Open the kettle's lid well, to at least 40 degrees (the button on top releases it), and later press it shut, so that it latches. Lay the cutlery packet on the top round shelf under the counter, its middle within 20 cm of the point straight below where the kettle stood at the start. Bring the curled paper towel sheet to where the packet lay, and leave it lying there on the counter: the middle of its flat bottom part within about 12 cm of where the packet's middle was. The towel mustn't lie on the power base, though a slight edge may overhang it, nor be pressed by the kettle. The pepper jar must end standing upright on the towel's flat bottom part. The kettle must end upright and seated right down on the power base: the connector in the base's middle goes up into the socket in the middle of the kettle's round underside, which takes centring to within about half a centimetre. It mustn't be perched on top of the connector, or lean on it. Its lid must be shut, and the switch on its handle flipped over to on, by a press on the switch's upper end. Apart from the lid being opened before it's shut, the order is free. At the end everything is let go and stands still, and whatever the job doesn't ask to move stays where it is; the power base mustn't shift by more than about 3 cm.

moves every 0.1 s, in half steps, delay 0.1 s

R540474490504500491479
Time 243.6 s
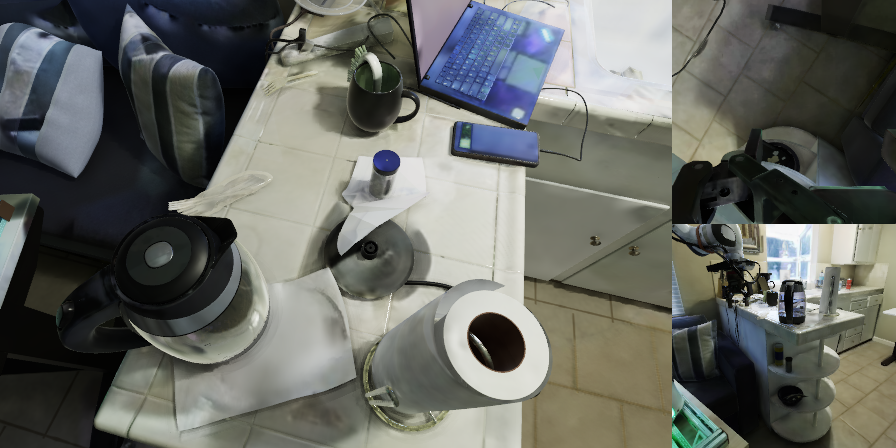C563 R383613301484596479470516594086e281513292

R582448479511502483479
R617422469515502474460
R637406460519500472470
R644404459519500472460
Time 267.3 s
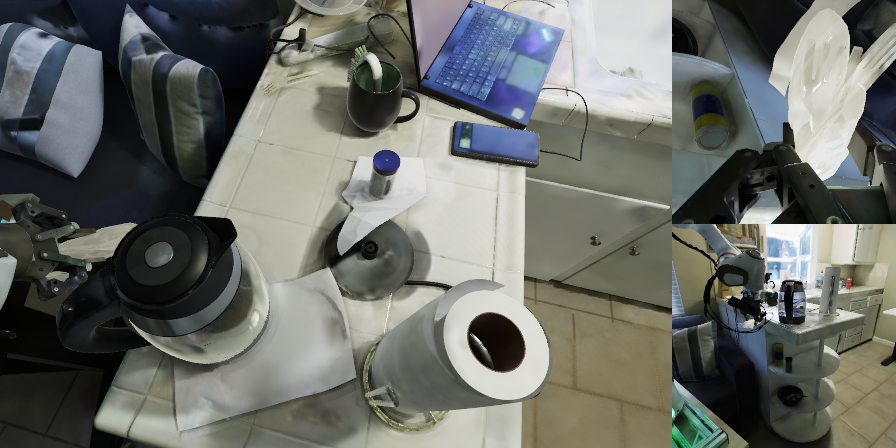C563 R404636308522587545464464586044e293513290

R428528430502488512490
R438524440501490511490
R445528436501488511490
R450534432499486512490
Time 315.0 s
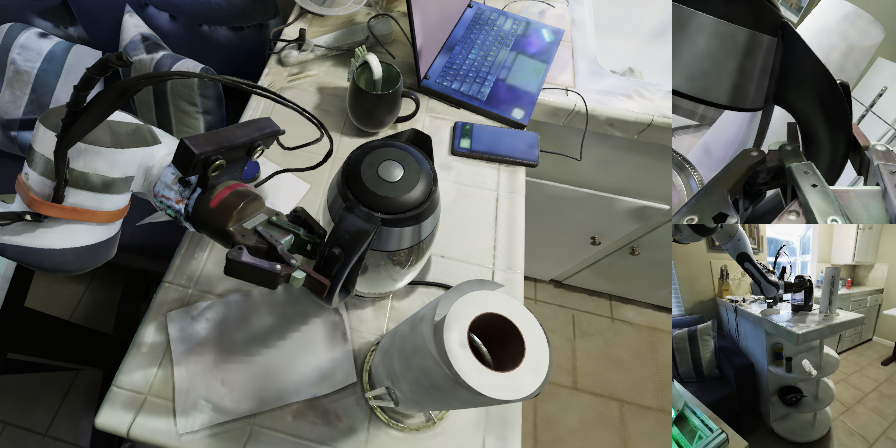C563 R501594281583499444451449429038e346536301

hold
hold
hold
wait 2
R501504502499500503525
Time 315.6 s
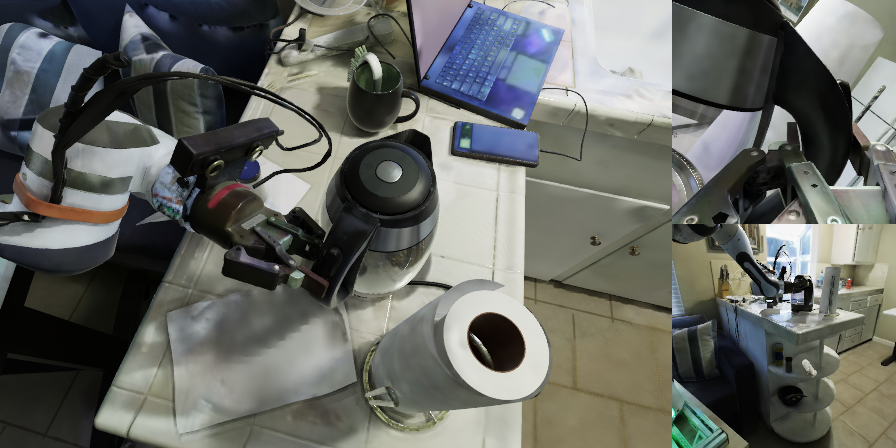C563 R500594281583499444451449429038e346536301

R501504502499500503525
R501504502499500503525
R501502502501500502525
R501508502501500502516
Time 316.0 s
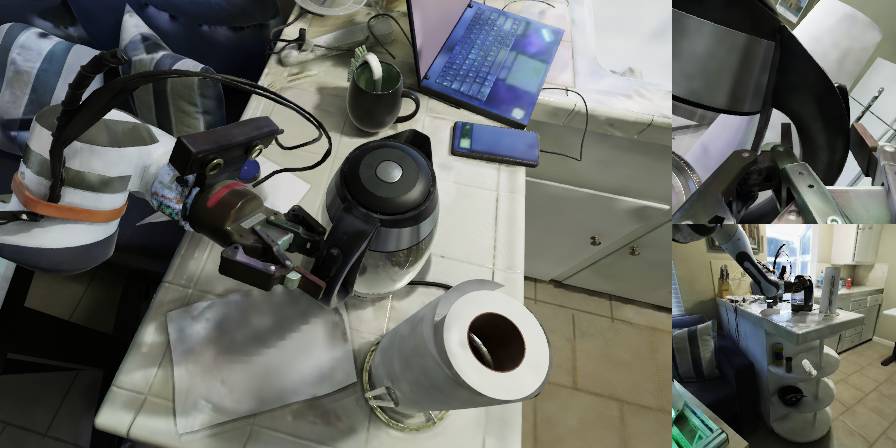C563 R500593281583499444451449429051e345536301

R501516502501500502507
R501518502
R503516501
R505510502
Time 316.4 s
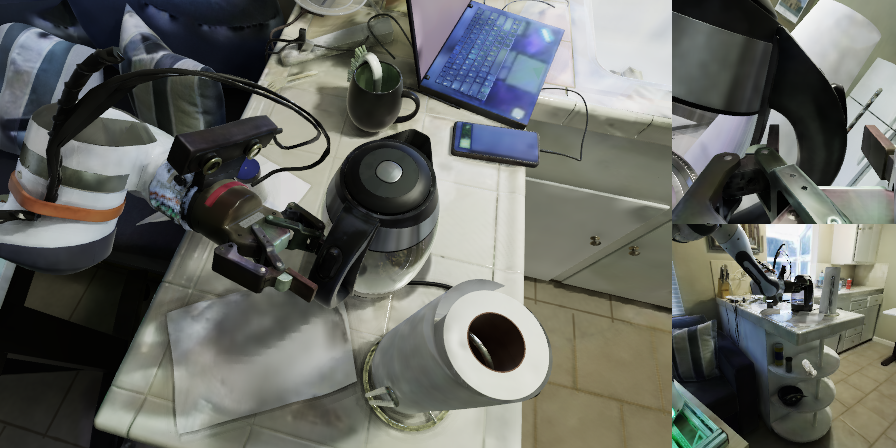C563 R500594281583499444452448429063e345535301

R505508502
R507506501
R506504499
R506502499
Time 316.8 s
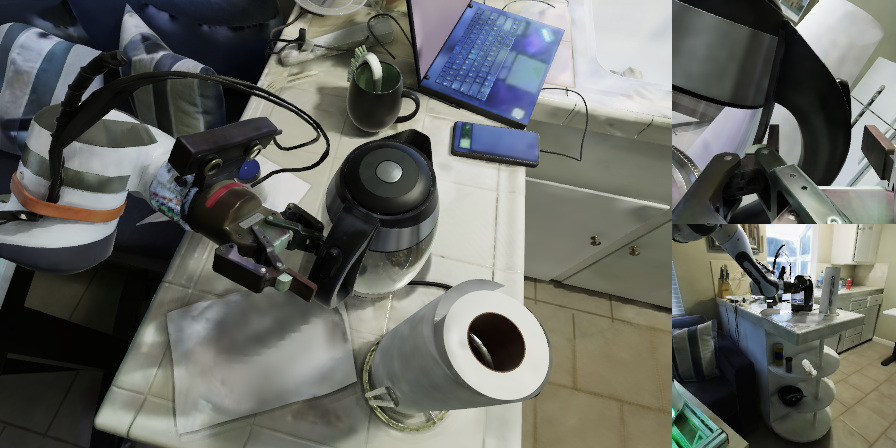C563 R500595281583500444452448429063e345535301

R493510508
R478518519
R462512530500500500500
R446504534498500501500
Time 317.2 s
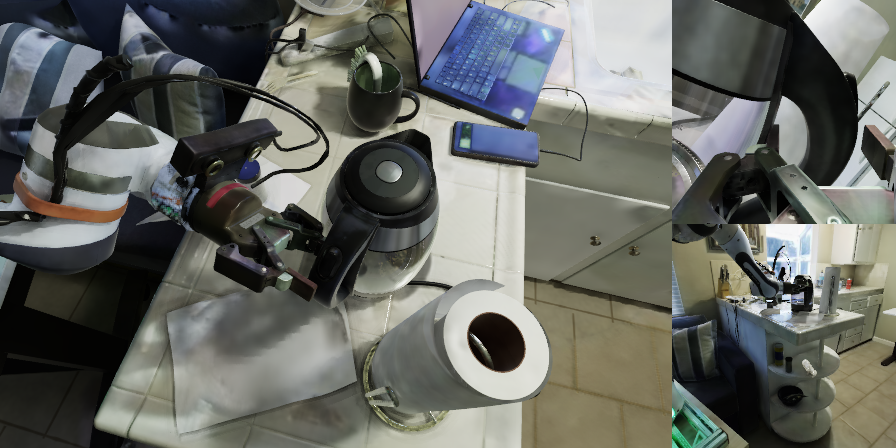C563 R499596282583501444453448429063e345535301

R438474533491496512470
R433448532483492523470
R439428522476488531460
R447420508473486538460
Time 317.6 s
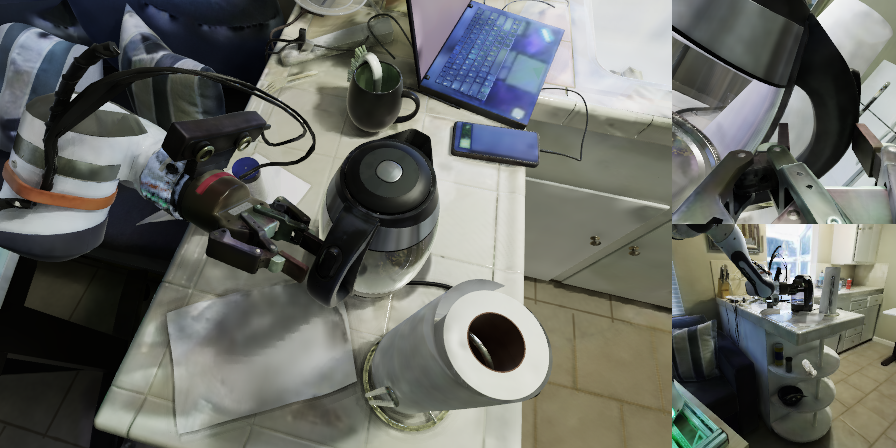C563 R495596287584503446457441431045e342533302

R459422495472486540460
R467430486471486543469
R483436477471486543479
R499440473471486543489
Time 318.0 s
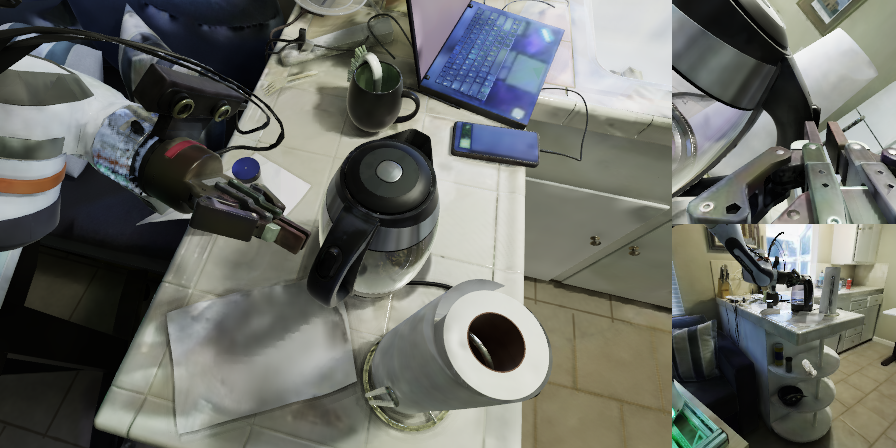C563 R492584287586512450475426438006e334526298

R517456473475488534500
R530470475481490524500
R534486479486492517500
R534498484491494512500
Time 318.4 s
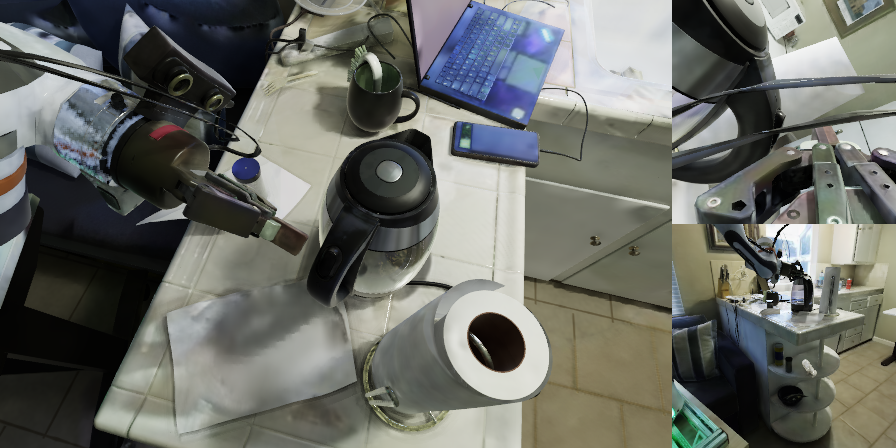C563 R493577283586520453490416446000e332525296

R531504490493494508500
R529510496496496505500
R526514497497496504500
R523516501
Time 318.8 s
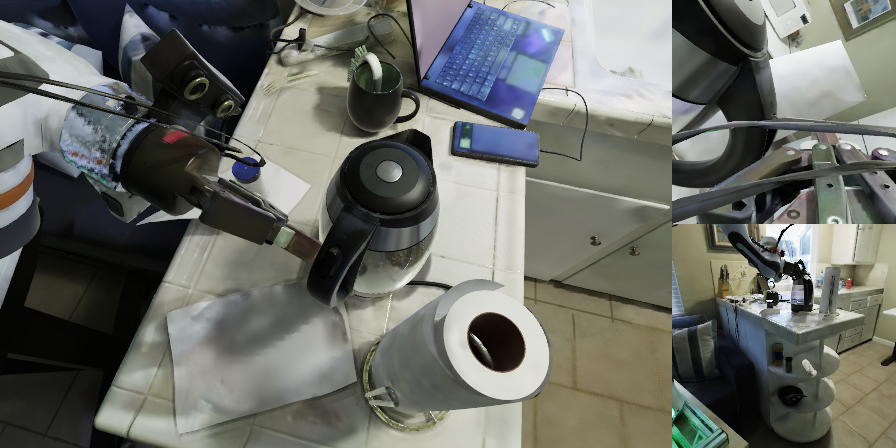C563 R496577282586522453494415448000e334526295

R523516501
R522514499
R518510499
R515506499
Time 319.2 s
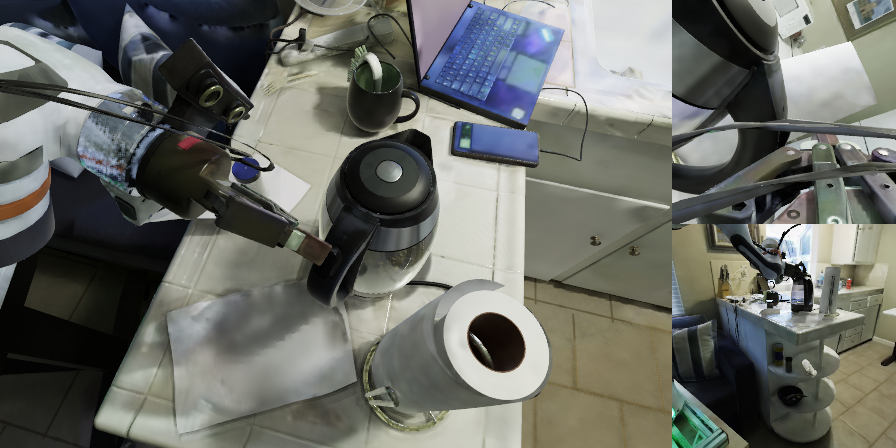C563 R498580282586522454495414449000e336528296

R511502499
R508500498
R506500499
R506500499
